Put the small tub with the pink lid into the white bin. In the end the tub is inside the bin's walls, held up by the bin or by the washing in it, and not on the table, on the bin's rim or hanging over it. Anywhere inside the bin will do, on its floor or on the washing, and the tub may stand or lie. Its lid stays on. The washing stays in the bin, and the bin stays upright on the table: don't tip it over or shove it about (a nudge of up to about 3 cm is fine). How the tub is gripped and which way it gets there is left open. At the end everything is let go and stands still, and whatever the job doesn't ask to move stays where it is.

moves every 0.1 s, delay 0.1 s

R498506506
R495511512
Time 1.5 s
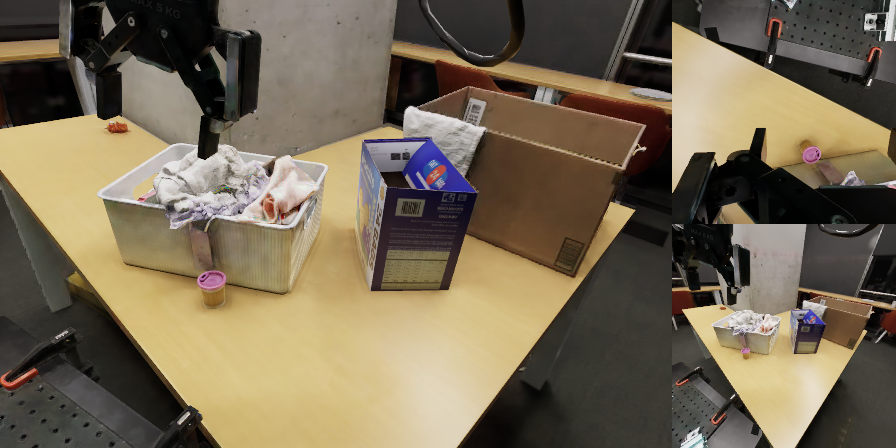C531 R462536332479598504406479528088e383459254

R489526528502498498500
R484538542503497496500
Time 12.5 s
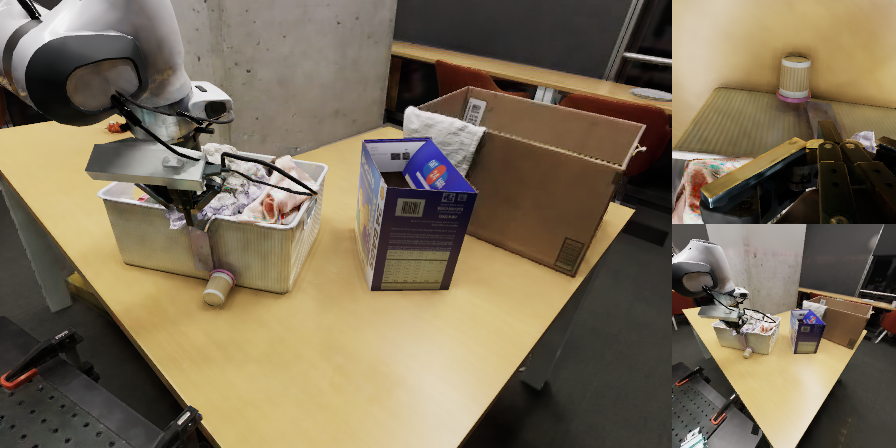C531 R448591390503597522400501508000e396461294

hold
R501508499500500500540
R502516497500500500540
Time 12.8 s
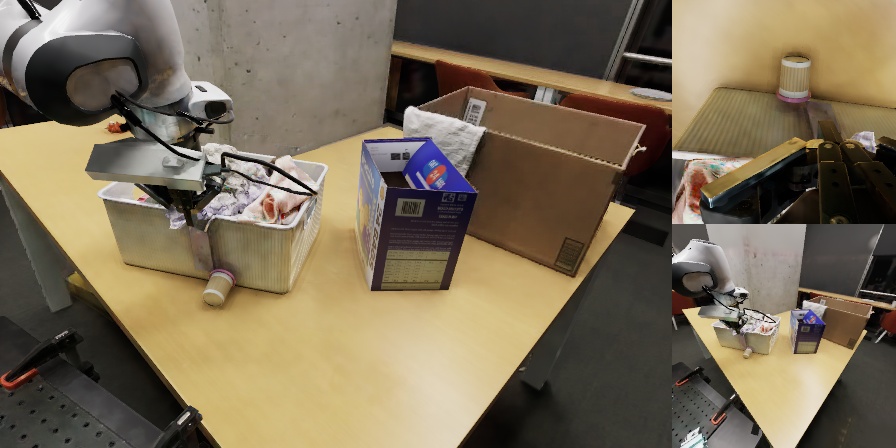C531 R447591390503597522400501508001e396461294

R504533495499501500540
R507549496499502500540
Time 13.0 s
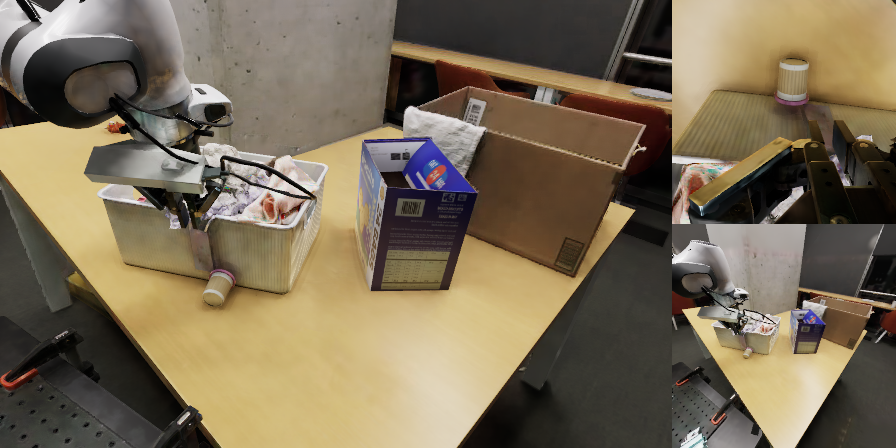C531 R447592389501598522400500508022e396461294

R511562501499502499540
R514571505498502498534
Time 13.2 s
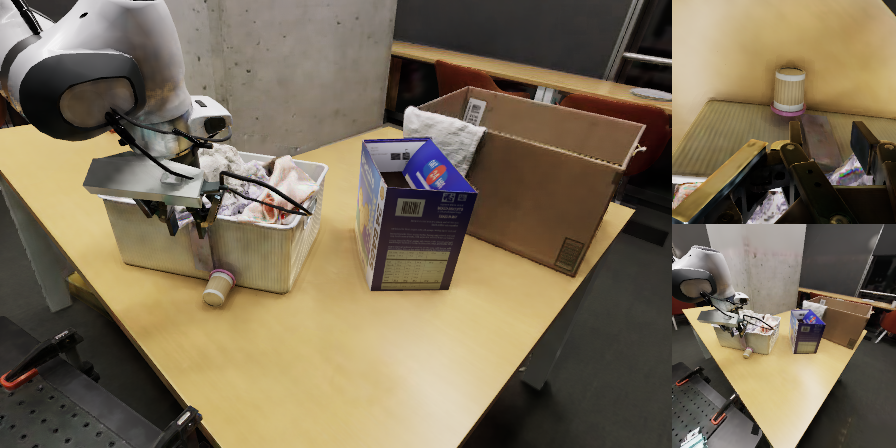C531 R446596387500598522400498508049e397462296

R515575511497502497520
R515575517498502498507
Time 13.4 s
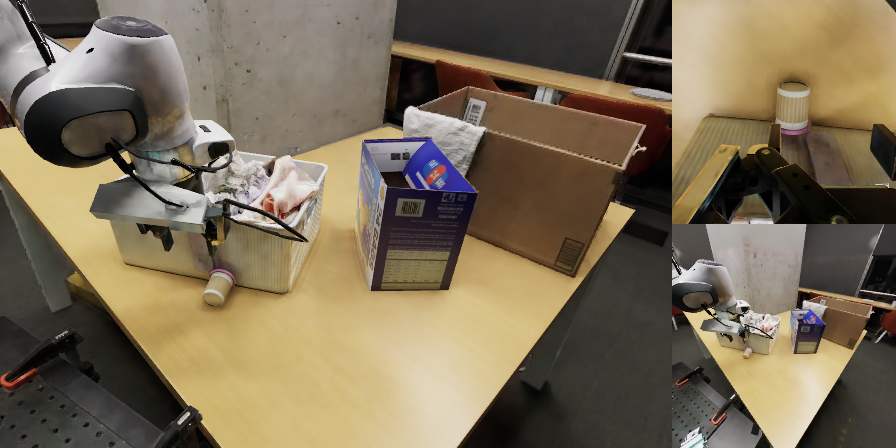C531 R447605386500598521400498509072e398465302

R514570523
R514565526
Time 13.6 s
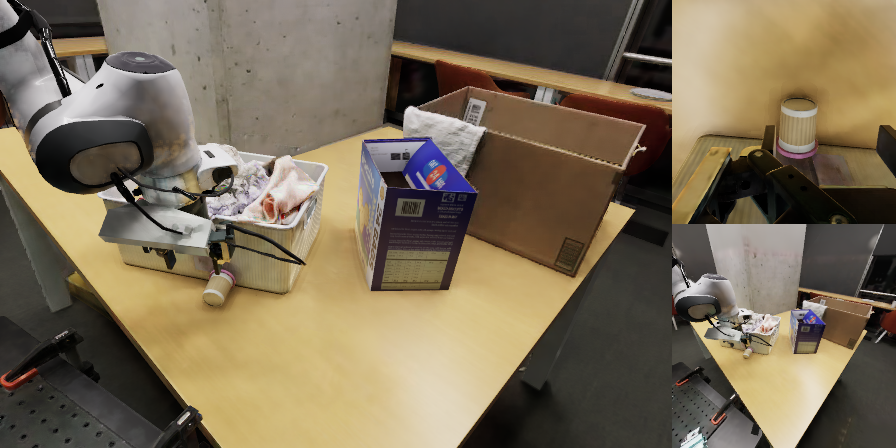C531 R448614386501598519400499510076e401469310

R513553524
R511541521
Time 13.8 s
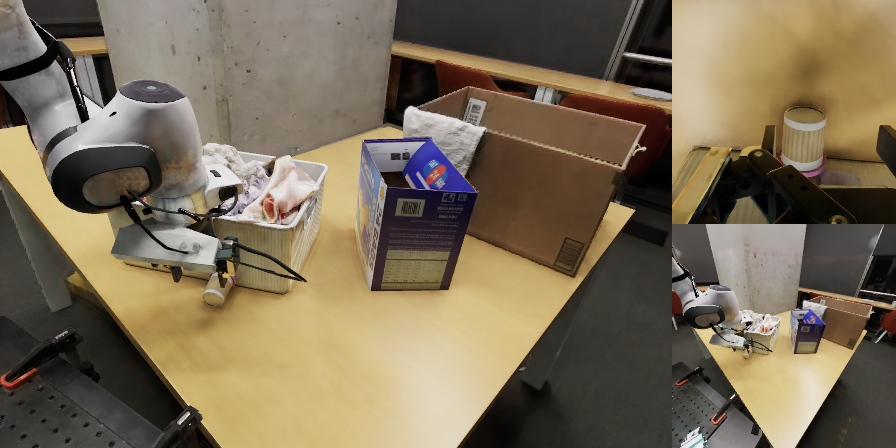C531 R449622388501598518400499510076e404474316

R508531518
R506525517
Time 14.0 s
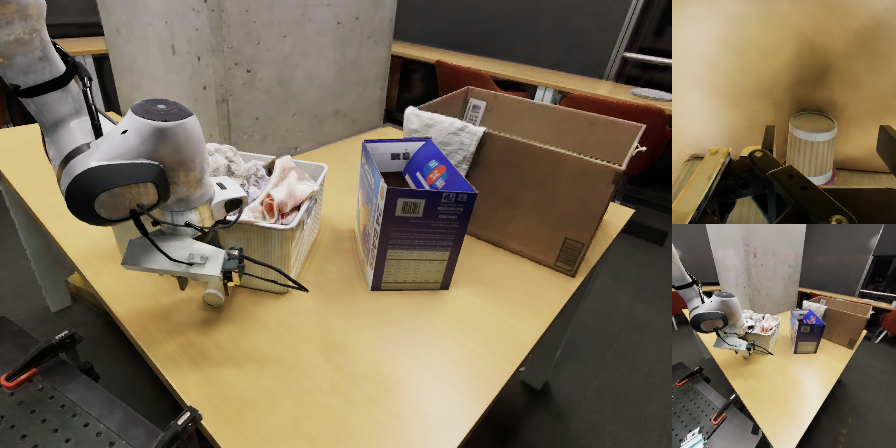C531 R450627390501598518400499510076e406478320

R505523515
R505523514
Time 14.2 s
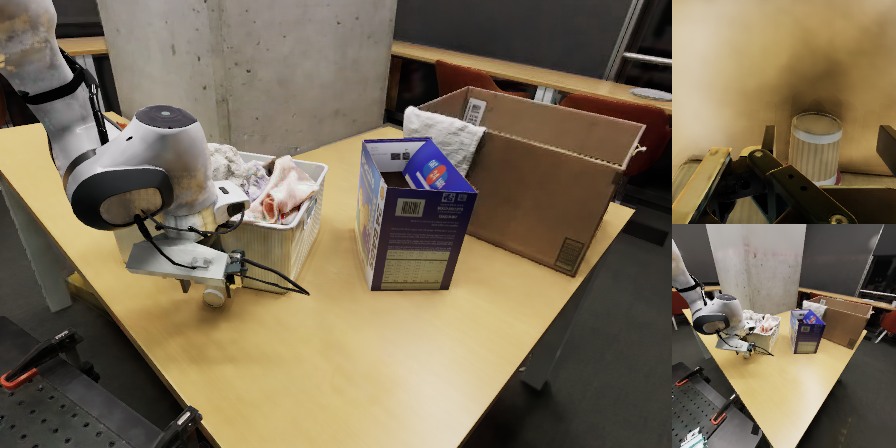C531 R451629391501598518400499510076e407479321

R504521512
R504518510
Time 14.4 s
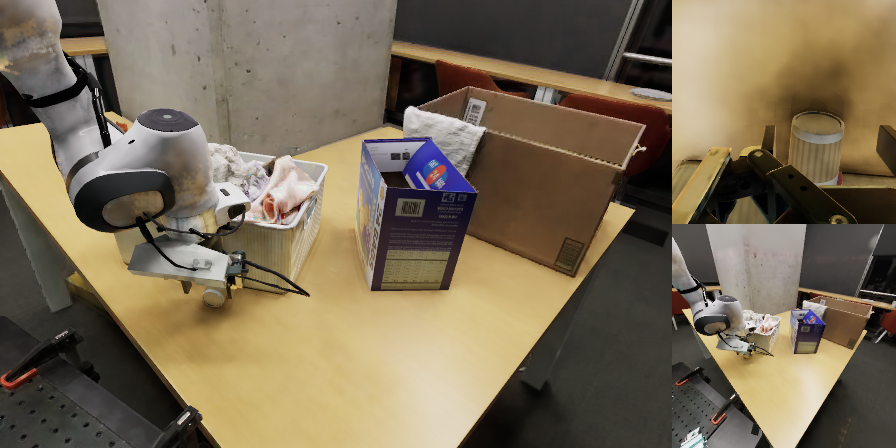C531 R451631392501598518400499510076e408480322

R504515509
R504513509
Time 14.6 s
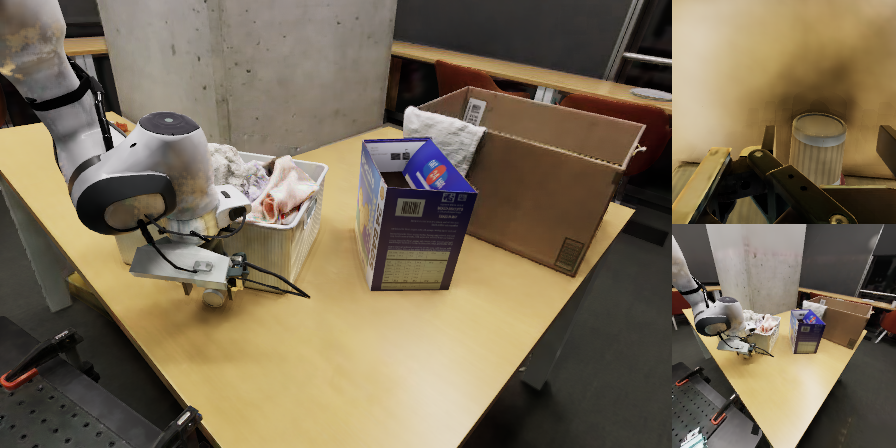C531 R451632392501598518400499510076e408481323

R504512509
R503512508
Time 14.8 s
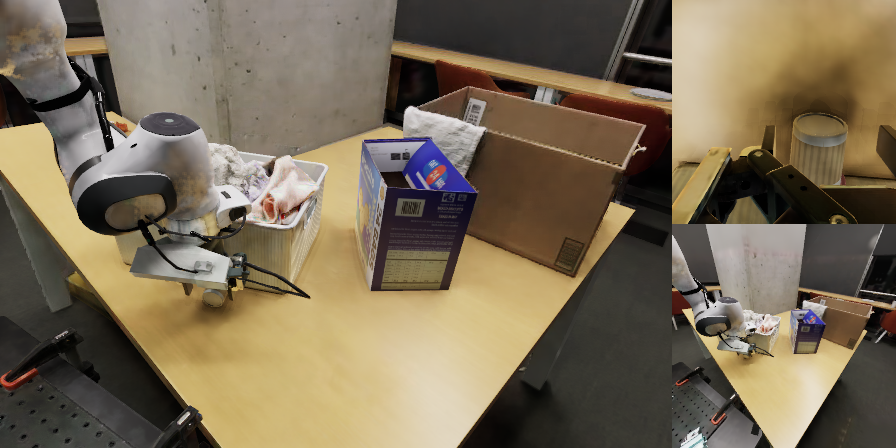C531 R451632393501598518400499510076e408481323

R503512507
R502510504
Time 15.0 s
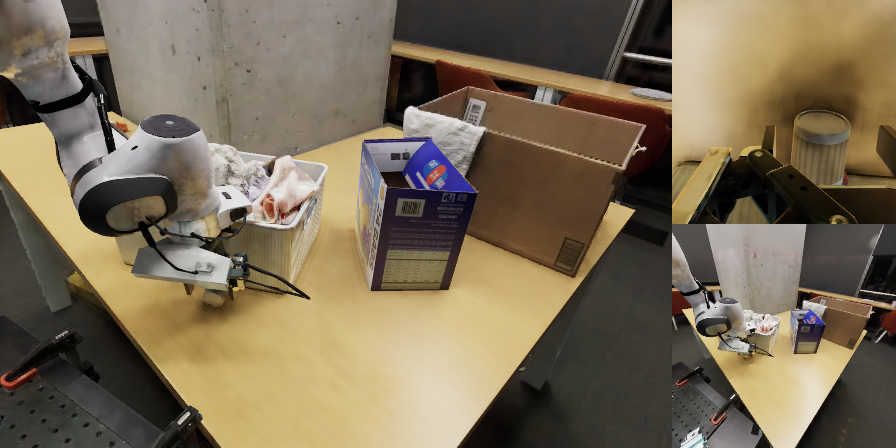C531 R451633393502598519401500510076e409482324

R502506503
R501501502
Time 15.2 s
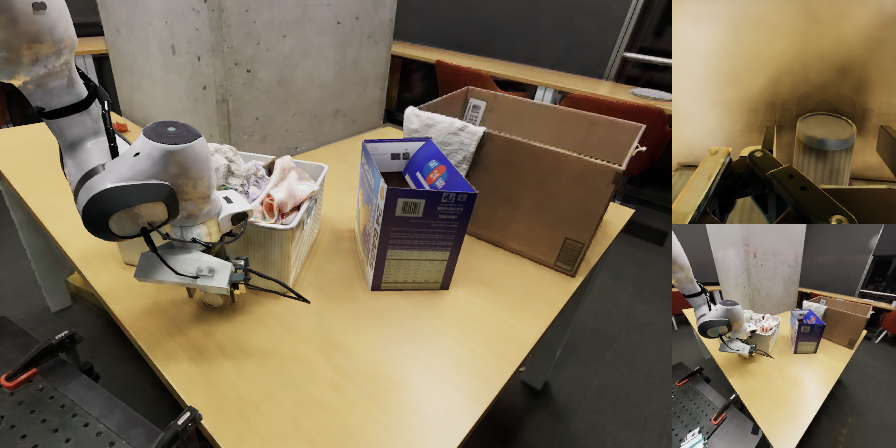C531 R452635394502598519401500510076e410484325

R500497501
R499496500
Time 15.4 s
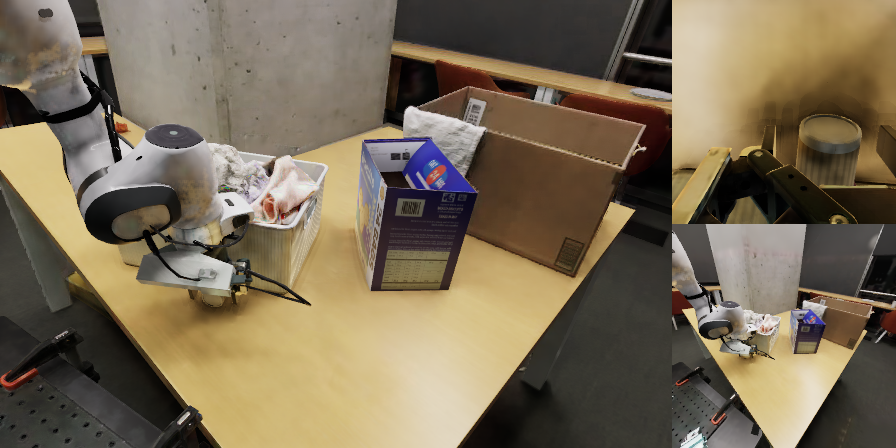C531 R452636395502598519401500511076e411485326

R498496498
R498497498
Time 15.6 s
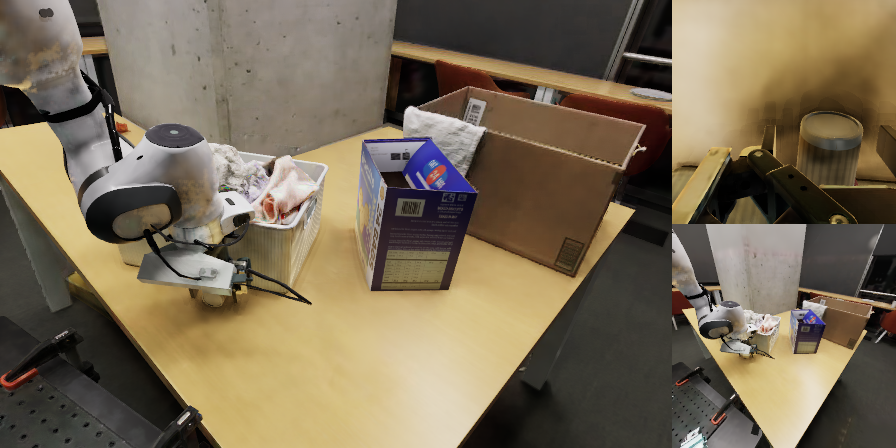C531 R452636395502598520401500511076e411485326

R498497498
R498497498
R498497498
R498497498
R498497498
R498497497499500500460
R498497497499500500460
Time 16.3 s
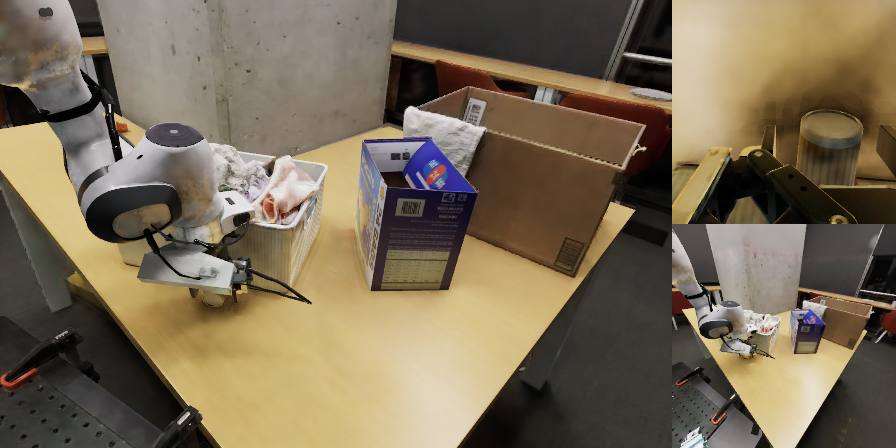C531 R452635395502598520401500511075e411485326

R498498497499500500460
R498499497499500500460
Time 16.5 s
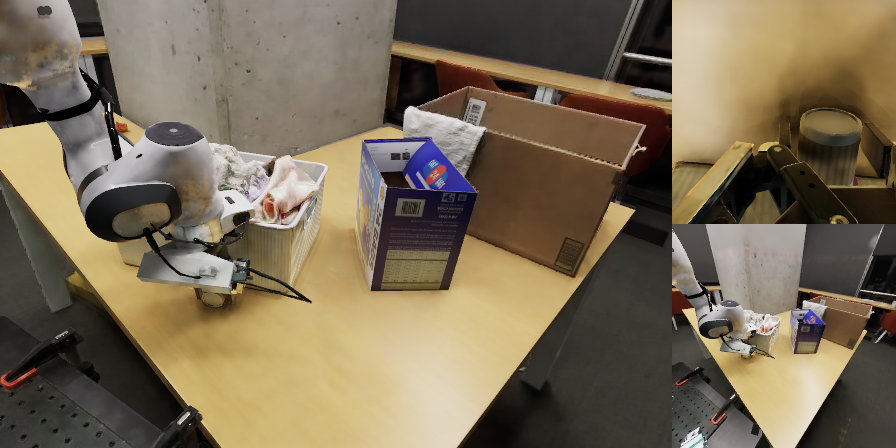C531 R452635395502598520401500511049e410484325

R499500497499500500460
R500500498499501500460
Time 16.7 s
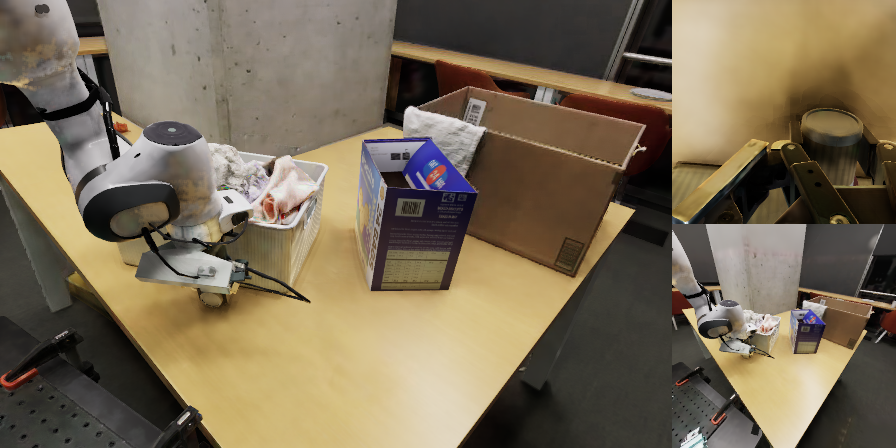C531 R452635395502598520401500510041e410484325

R501500499499501500460
hold
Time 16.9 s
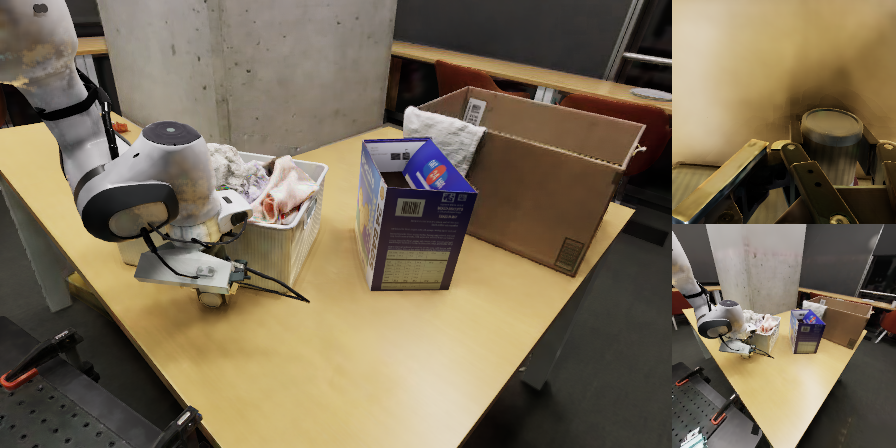C531 R451635395502598519401500510041e410484325

hold
hold
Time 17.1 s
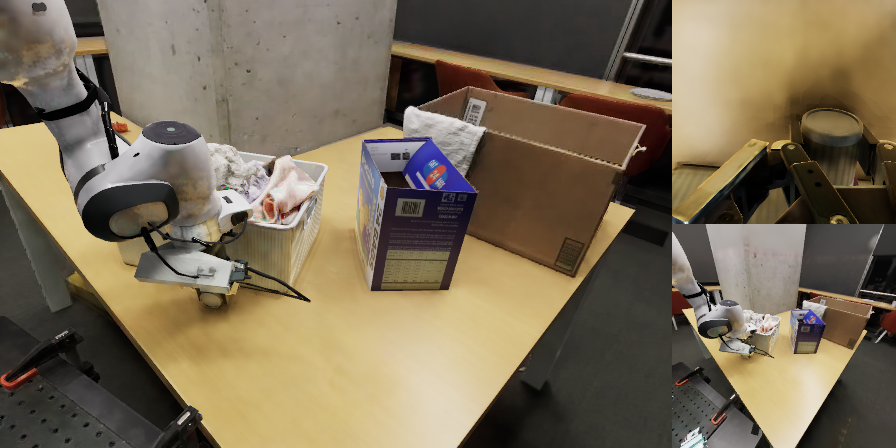C531 R452635394502598519401500510041e409484325

hold
hold
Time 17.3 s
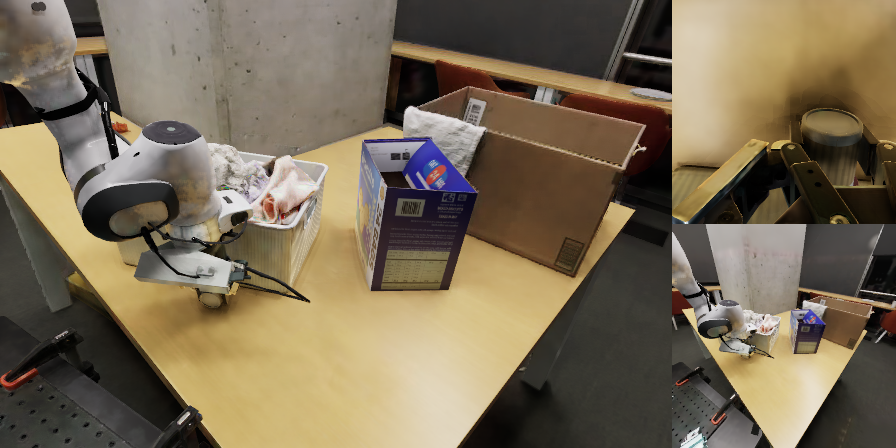C531 R452635394502598519401500511041e409484325

hold
hold
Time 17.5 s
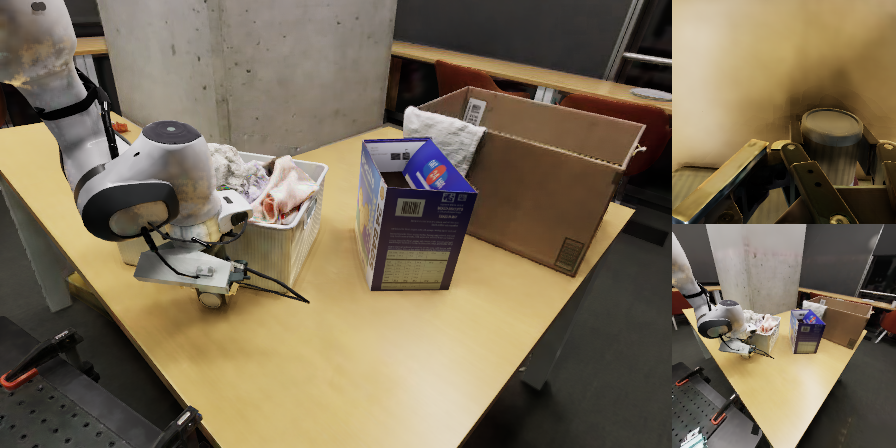C531 R452635394502598519401500511041e409484325

hold
R500496499
R500491496
R499480491
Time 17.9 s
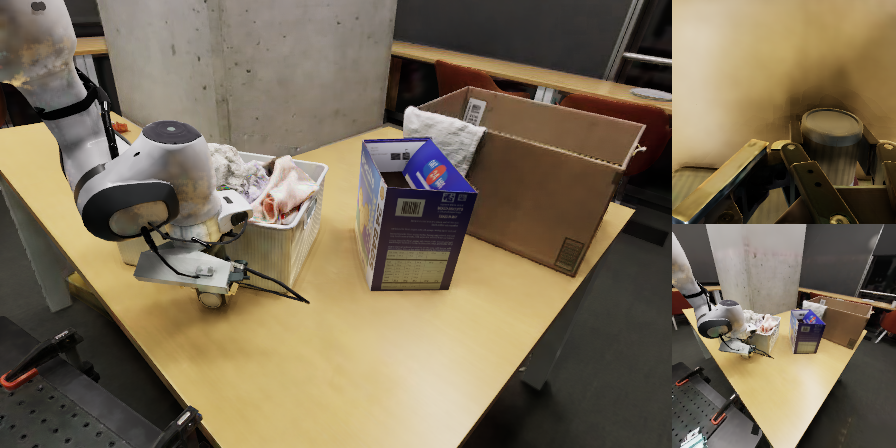C531 R452635394502598519401500511041e409484325

R498470486
R495456478
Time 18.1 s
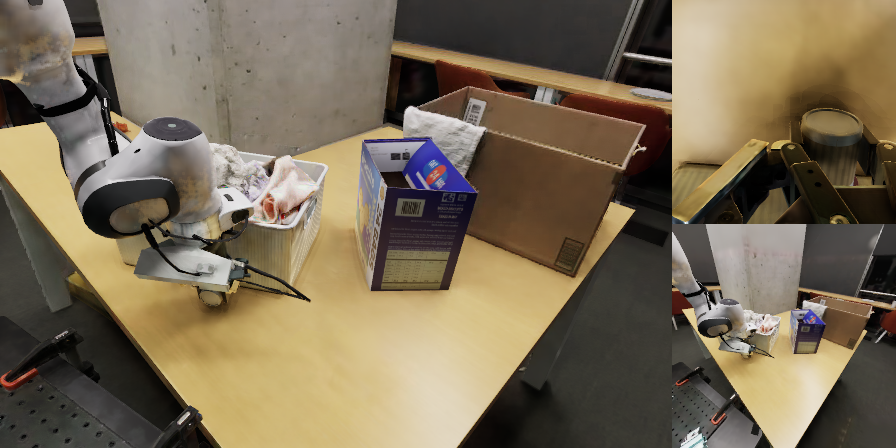C531 R452633394502598519401500512041e409482324

R492445473
R489436471
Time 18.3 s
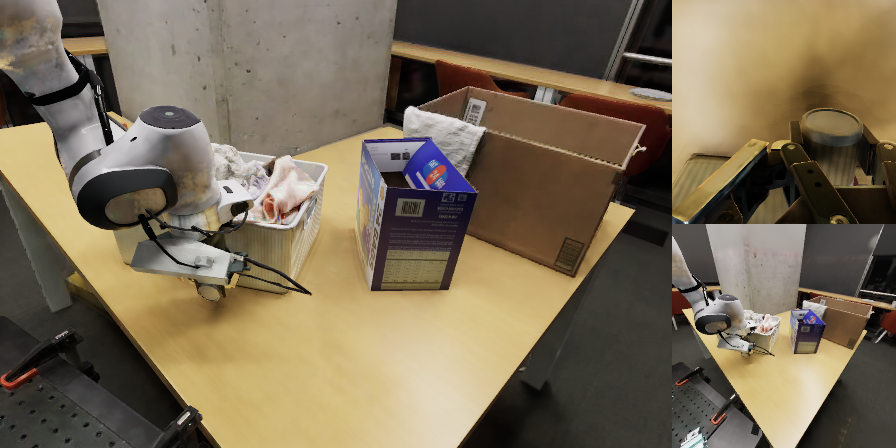C531 R452627392502598519401500512041e407479321

R487431470
R485429473
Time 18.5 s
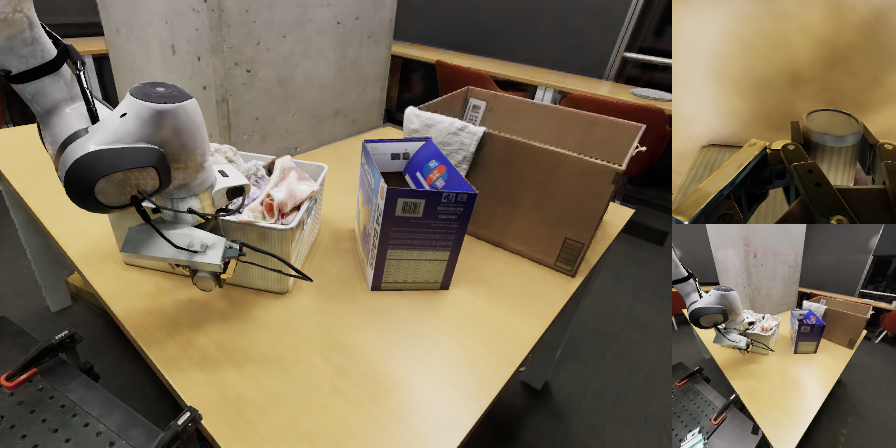C531 R451619389502598518401500512041e403473314

R483429477
R482429484501502500490
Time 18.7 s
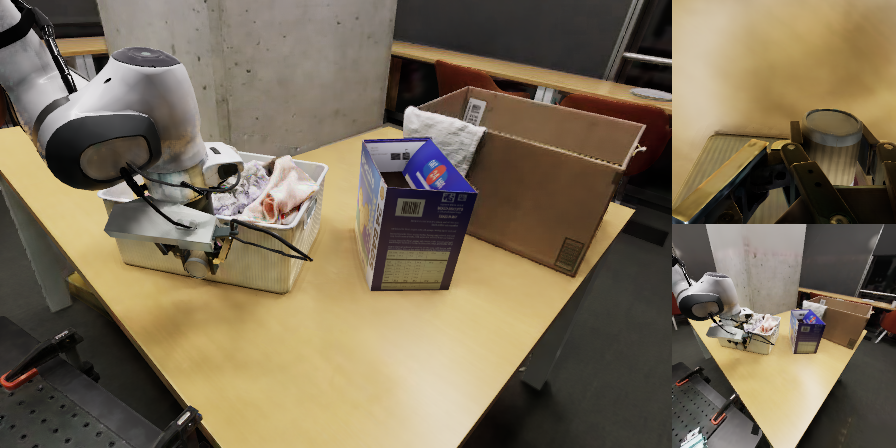C531 R450608385502598518401500512041e400467305

R481430491501504500490
R480432503501510500490
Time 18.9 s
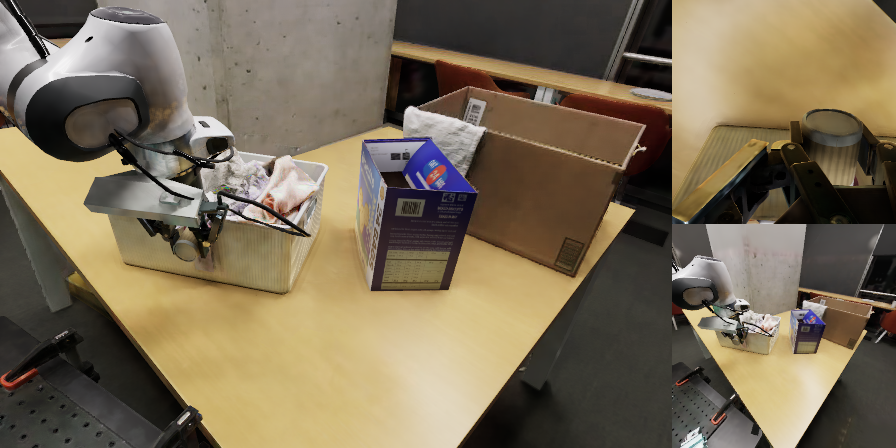C531 R447598383502598517401499513041e397462296

R479434512502515500490
R479440526502521500490
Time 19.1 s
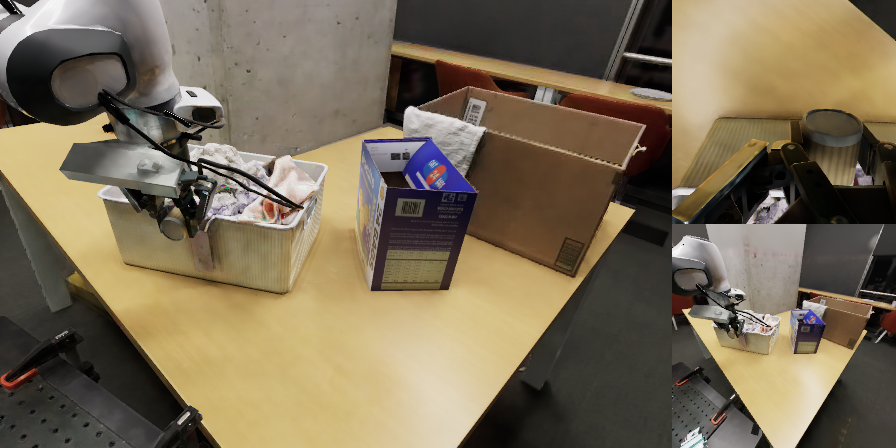C531 R444588383502599517402498519041e395459287

R480445537501525500490
R481452550500529500490
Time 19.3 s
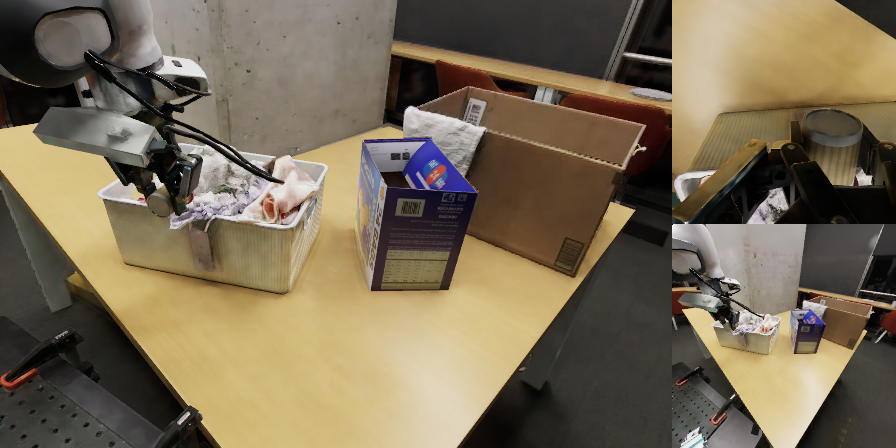C531 R440580385503598518405497531041e393458282

R483459559500532500490
R485467567500535500490
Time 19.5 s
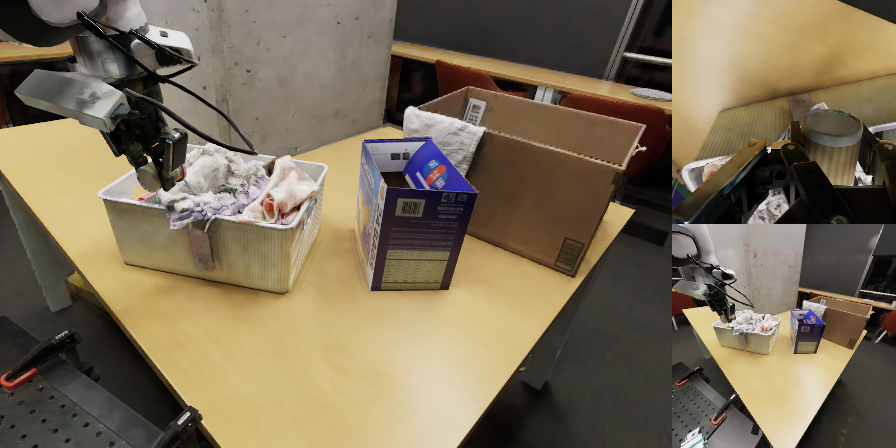C531 R436572391504598517411496546041e392458280

R488475572499536500490
R490485578498537500490
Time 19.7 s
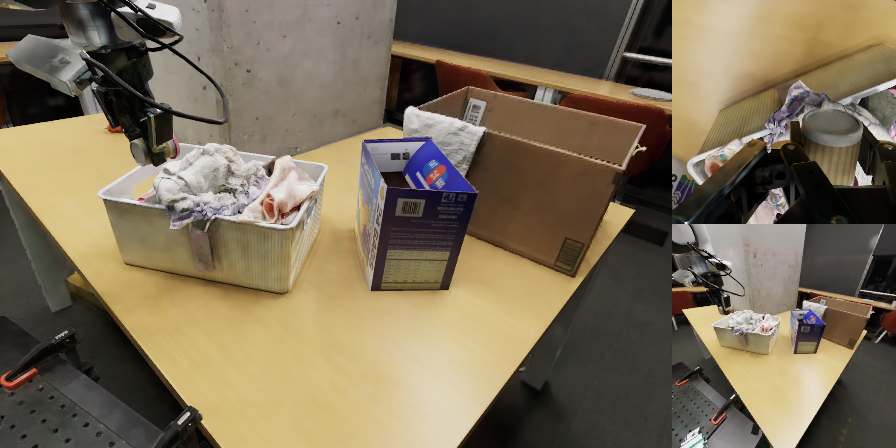C531 R432565398506598516422494562041e391458282

R492492582498537500490
R493499586498537500490
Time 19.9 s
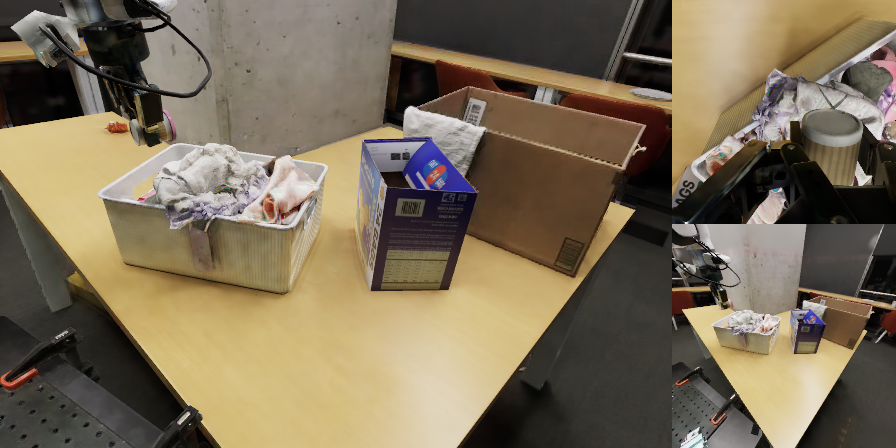C531 R429561406507599514436494576041e391459288

R493504587498536500490
R493509588498533500490
